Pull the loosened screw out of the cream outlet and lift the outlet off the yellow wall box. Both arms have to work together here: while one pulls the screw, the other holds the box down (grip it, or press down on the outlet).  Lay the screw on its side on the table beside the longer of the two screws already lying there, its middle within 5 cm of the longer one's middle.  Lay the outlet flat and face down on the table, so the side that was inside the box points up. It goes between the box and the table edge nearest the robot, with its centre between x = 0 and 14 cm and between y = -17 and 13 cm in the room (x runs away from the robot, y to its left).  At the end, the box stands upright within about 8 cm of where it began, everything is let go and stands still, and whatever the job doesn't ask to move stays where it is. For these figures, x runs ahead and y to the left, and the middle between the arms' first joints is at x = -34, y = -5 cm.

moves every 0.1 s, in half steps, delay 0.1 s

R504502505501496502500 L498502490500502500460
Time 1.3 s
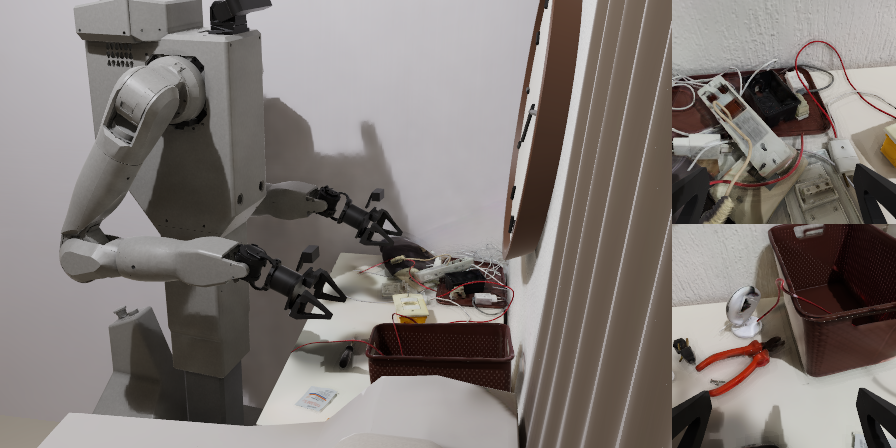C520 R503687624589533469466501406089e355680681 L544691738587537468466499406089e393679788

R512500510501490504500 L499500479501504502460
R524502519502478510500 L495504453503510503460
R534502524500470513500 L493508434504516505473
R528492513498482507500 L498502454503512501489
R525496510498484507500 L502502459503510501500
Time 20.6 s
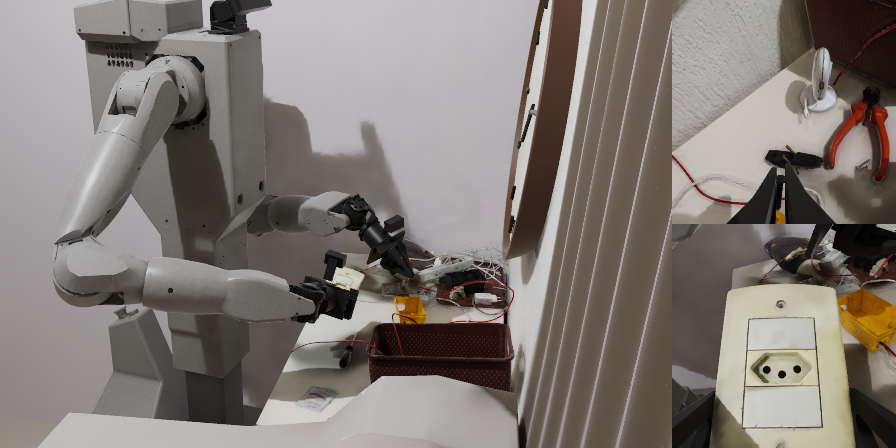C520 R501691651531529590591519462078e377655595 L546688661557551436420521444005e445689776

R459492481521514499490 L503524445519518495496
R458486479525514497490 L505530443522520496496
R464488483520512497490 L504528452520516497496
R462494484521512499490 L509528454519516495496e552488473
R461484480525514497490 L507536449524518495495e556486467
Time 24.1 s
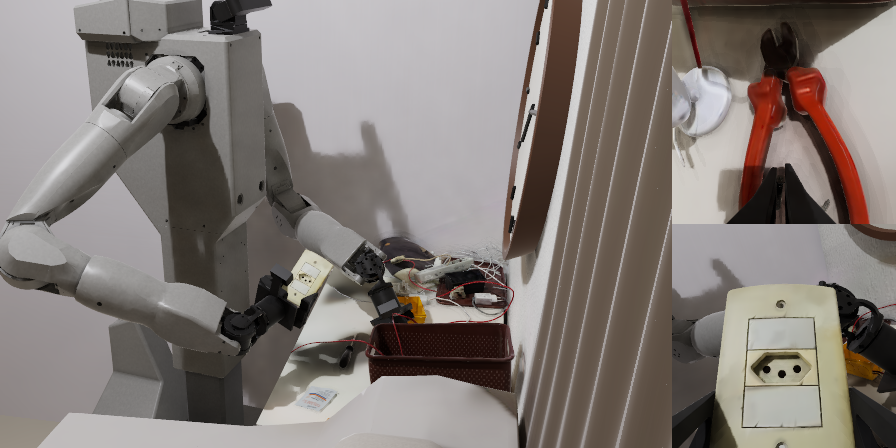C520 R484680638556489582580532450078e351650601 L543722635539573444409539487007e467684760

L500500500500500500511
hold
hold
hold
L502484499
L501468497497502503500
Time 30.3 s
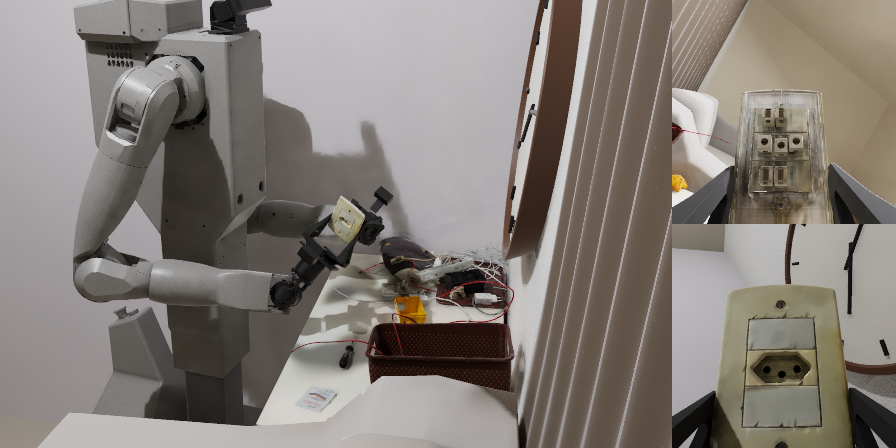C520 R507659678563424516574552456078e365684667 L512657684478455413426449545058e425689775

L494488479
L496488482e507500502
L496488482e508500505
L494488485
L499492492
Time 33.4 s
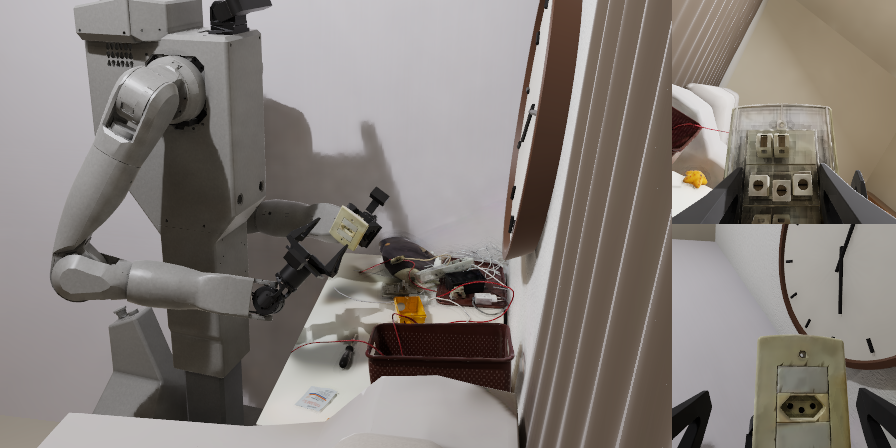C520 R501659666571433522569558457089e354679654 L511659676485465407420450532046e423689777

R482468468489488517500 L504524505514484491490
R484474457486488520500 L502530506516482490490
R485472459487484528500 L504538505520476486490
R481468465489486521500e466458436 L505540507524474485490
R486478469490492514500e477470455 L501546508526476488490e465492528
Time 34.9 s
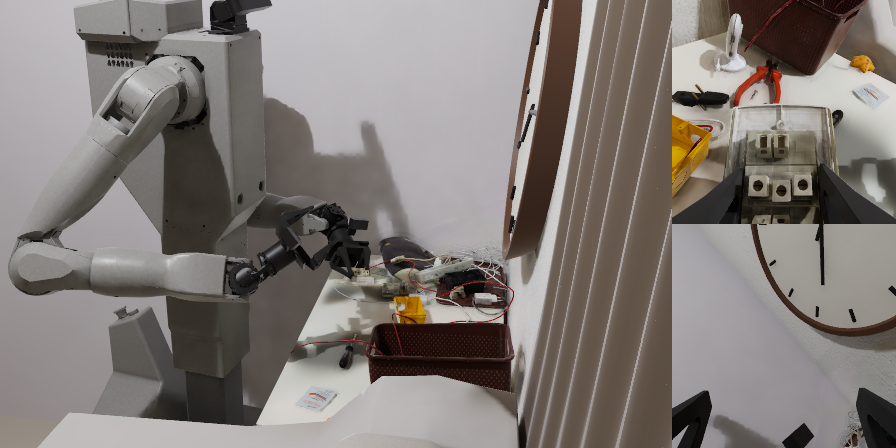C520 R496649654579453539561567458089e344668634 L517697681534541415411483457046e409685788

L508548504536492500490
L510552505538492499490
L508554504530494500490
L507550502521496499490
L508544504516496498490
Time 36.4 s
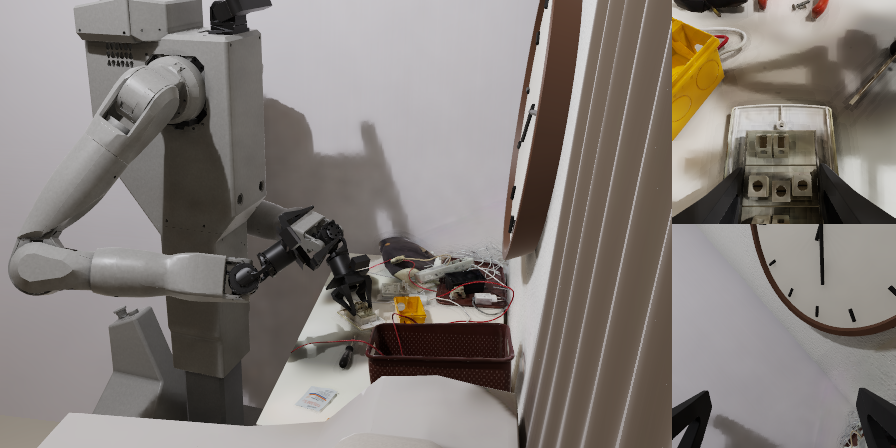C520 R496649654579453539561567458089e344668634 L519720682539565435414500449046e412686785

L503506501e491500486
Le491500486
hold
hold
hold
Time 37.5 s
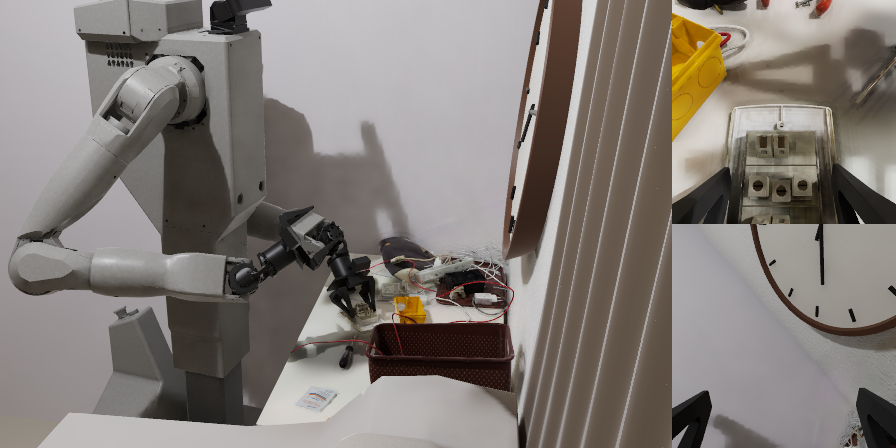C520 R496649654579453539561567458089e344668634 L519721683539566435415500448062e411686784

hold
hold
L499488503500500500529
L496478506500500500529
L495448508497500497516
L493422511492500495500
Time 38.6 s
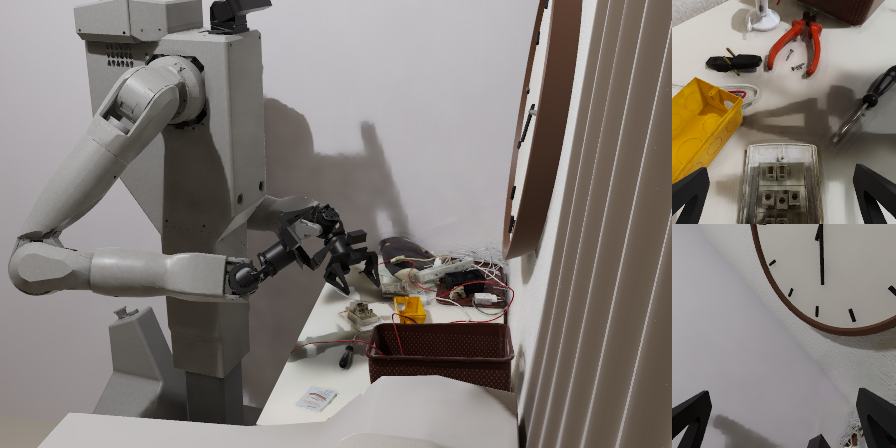C520 R496649654579453539561567458089e344668634 L519703682544552427414500448089e406685784

L502492499
hold
hold
hold
hold
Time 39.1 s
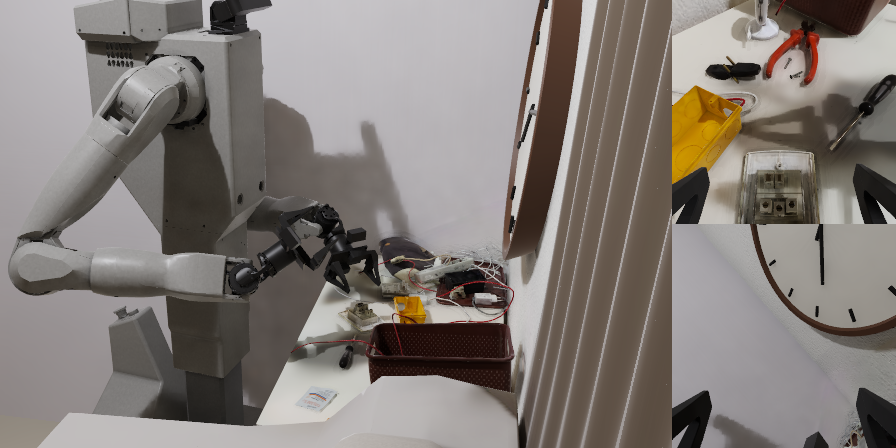C520 R496649654579453539561567458089e344668634 L519702682544551426414499448089e405685783

hold
hold
hold
hold
hold
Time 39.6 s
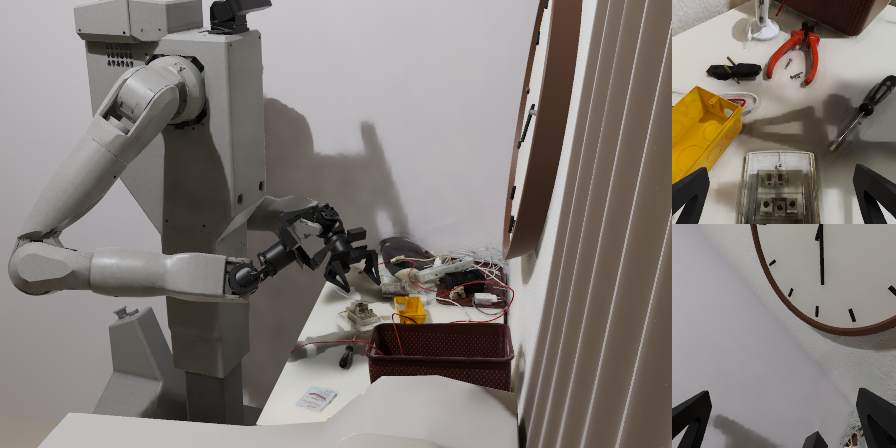C520 R496649654579453539561567458089e344668634 L519702682544551426414499448089e405685783

hold
hold
hold
hold
hold
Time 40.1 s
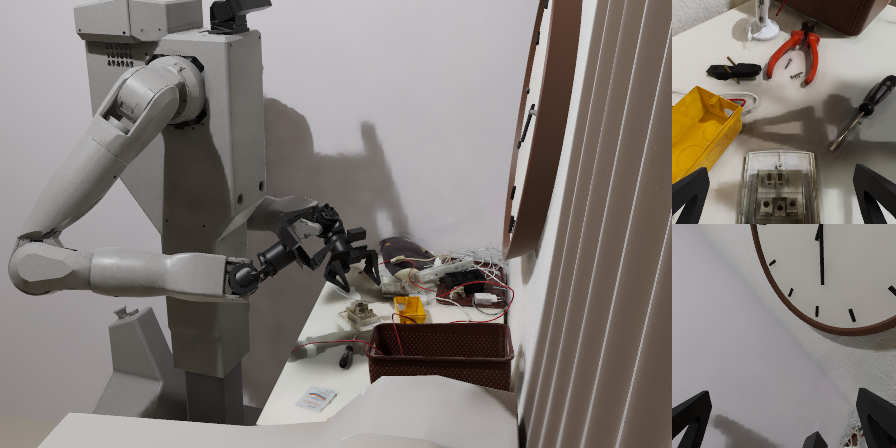C520 R496649654579453539561567458089e344668634 L519702682544551426414499448089e405685783

done
